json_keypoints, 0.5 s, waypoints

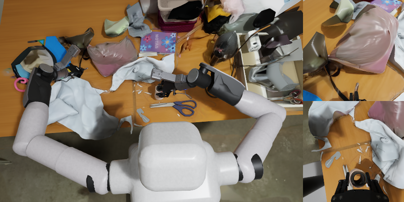R 378 2 151, 16 55 -82, 96 -27 1, 40. L 559 408 64, 46 -35 -81, -72 -68 -11, 5. Camera 5 54 1155, 30 -1 -95, -7 -100 -2
{"right": {"points": [358.3, -64.3, 249.1, 349.1, 10.0, 150.6, 406.9, -6.5, 151.1]}, "left": {"points": [503.8, 450.1, 161.9, 550.3, 399.2, 62.9, 568.2, 416.1, 65.7]}}

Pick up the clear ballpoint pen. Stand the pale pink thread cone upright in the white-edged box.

{"right": {"points": [334.2, -201.4, 289.1, 355.5, -134.8, 191.0, 373.6, -143.5, 191.1]}, "left": {"points": [420.2, 384.1, 199.8, 466.1, 331.9, 101.4, 481.2, 344.8, 103.7]}}
